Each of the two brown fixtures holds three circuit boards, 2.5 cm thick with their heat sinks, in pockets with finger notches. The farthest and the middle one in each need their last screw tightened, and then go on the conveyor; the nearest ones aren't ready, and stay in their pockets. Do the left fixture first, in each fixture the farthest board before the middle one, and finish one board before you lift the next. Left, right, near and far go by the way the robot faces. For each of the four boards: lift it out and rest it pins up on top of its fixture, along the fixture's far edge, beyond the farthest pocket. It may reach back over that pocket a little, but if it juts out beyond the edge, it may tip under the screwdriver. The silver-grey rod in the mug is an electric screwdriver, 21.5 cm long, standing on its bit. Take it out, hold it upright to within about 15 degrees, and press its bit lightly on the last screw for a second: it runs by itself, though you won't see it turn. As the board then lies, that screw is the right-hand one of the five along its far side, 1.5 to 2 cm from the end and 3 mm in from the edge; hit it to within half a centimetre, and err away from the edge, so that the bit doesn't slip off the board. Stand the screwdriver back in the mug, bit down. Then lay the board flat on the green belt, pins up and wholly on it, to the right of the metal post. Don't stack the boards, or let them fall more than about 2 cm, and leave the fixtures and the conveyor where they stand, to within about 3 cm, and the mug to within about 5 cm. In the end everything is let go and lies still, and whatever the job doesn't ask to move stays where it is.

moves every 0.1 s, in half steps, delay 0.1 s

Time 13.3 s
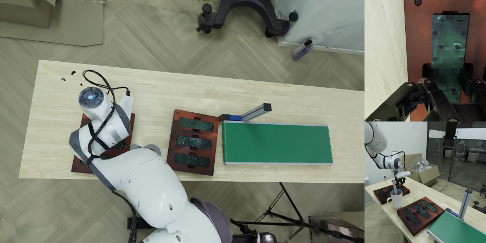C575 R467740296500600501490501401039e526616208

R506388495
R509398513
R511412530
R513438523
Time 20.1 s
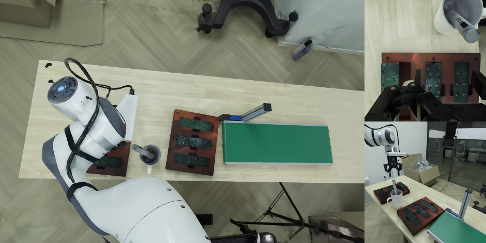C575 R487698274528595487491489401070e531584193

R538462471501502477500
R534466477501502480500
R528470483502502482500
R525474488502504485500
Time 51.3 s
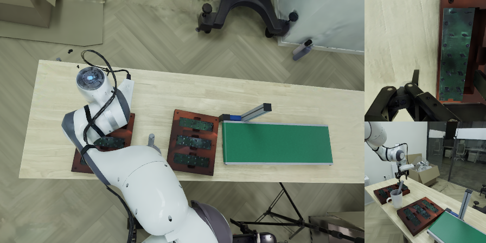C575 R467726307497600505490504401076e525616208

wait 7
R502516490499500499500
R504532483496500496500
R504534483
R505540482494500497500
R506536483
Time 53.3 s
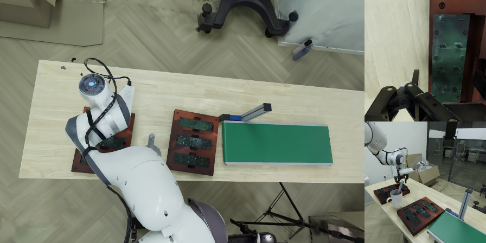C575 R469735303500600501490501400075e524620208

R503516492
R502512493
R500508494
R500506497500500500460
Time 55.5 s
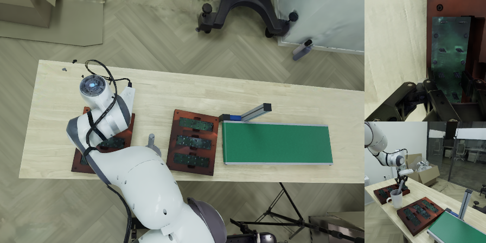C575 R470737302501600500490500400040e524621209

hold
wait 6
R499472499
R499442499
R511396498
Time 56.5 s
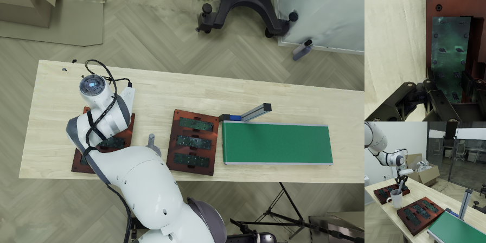C575 R469737301501600499490499400040e524620208

R524352505
R528362510506500503490
R555370504506500503490
R581388497
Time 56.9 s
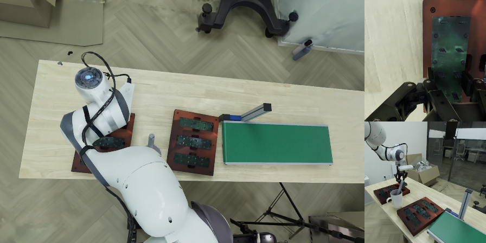C575 R470723301501600497490497401040e526612207

R600408490
R609416489506498503490
R608422488507498502490
R581432494508498503490
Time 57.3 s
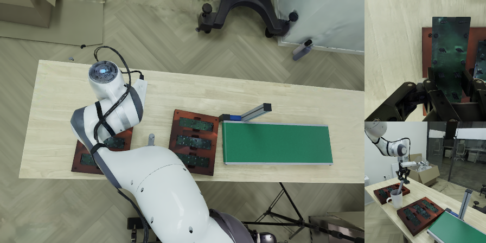C575 R484715300502600495490495401040e532601205

R575434494511496503490
R577432495513496505490
R587430497513496505490
R574434501513498505490
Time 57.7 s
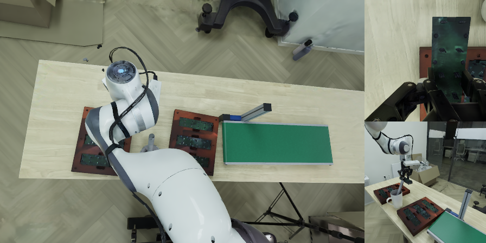C575 R495711298503600494491494401040e537593203

R579432501513498505490
R582430501513498505490
R589428500513498505490
R573436503513498505490
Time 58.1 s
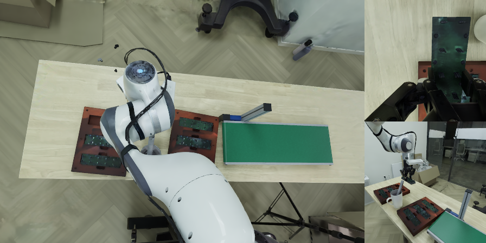C575 R506706296503600494492494401040e542587200

R578434505513498505490
R579434504514498503490
R589430503514498503490
R575436505514498503490
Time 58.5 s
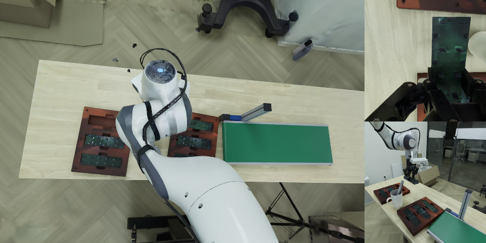C575 R517701295502600493493493401040e547582197

R579434504514500503490
R583432502514498503490
R593430501514498503490
R579436504515498502490
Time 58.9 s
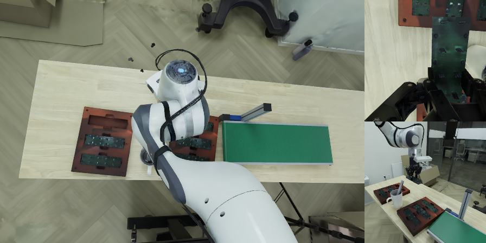C575 R527697294501600493493494400040e551578193

R583434502514500501490
R585434501514500501490
R595430500513498502490
R581436502513498502490
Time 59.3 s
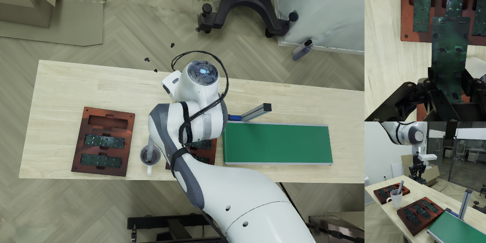C575 R538692293501600494494494400040e555574190

R586436500511498501490
R589434497511498501490
R597430493510498499490
R582436495510500499490
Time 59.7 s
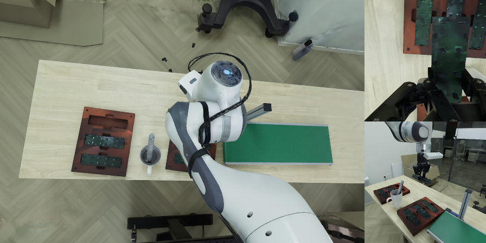C575 R549688292500600495495495400040e558572187

R585436493510500499490
R588438493510500499490
R598436492510498499490
R581442494510498499490
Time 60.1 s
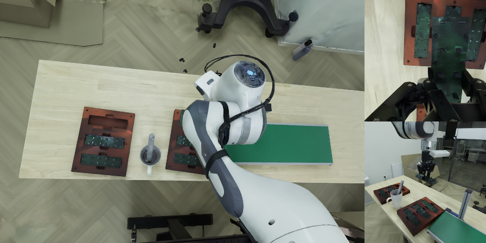C575 R560683291500600495495495400040e561569184

R585444493511498501490
R587446491511500501490
R598446489510500499490
R580450492510500499490
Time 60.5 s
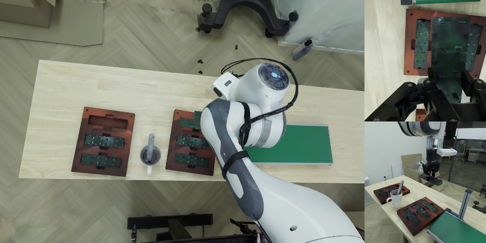C575 R571680289500600495495495400040e564568182

R584452491510498499490
R587454488510498499490
R598454486510498499490
R607456484510500499490
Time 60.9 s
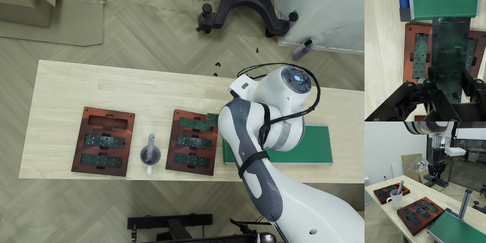C575 R582679287499600495496495400040e567567180

R611460482510500499490
R611462482510498499490
R608466482510498496490
R608468482510498496490
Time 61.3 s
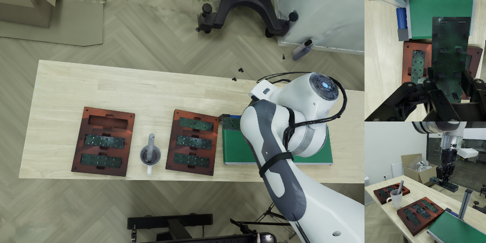C575 R597678284499600495497495400040e570567179

R607472484510498496490
R607478487511498498490
R608486491511498498490
R608494494511498498490
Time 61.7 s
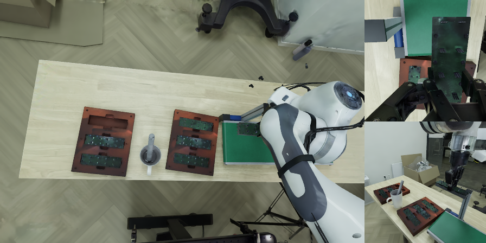C575 R610678280499600495498495400040e573567179

R607506502510500496490
R608514512512500495490
R609518522512498495490
R609526530513498494490
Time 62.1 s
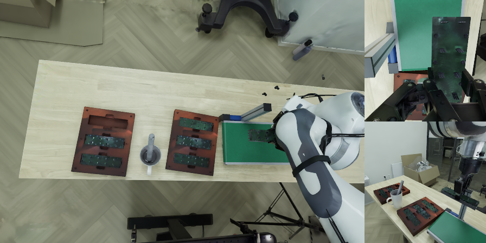C575 R622684276498600494498494400040e578570180

R609532536513498494490
R607536540513498494490
R603542544513498494490
R598548548513498494490
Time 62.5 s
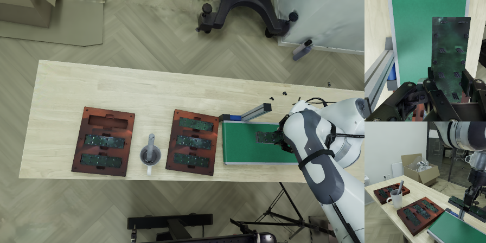C575 R632691276497600494499494400040e582574185

R594550550515498492490
R590554554515498492490
R585556555513498491490
R584556556512498492490
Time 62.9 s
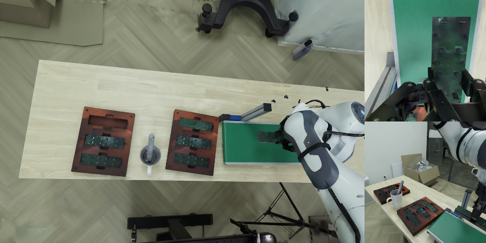C575 R641704279497600495500495400040e588584192

R580558555512498492490
R577562554512498492490
R574560554513498491490
R563536548515500492490
